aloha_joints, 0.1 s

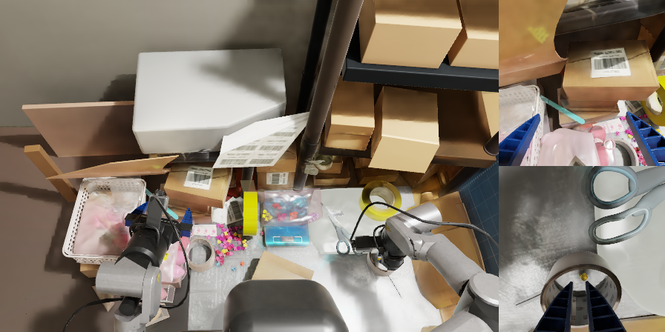R joints -43 -67 56 -77 104 -64 24, 360 -404 48, -1 -1 -100, 100 -7 -1, 15. L joints -3 10 5 -139 -165 -80 -84, 436 216 255, 81 -13 -57, -18 -98 -3, 102. Camera 0 25 1307, 47 -2 -88, -2 -100 2
[-0.061, 0.181, 0.089, -2.419, -2.879, -1.389, -1.471, 1.00, -0.746, -1.168, 0.985, -1.343, 1.823, -1.125, 0.411, 0.14]

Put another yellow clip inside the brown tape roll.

[-0.061, 0.181, 0.089, -2.419, -2.879, -1.389, -1.471, 1.00, -0.780, -1.208, 0.973, -1.474, 1.828, -1.184, 0.510, 0.14]
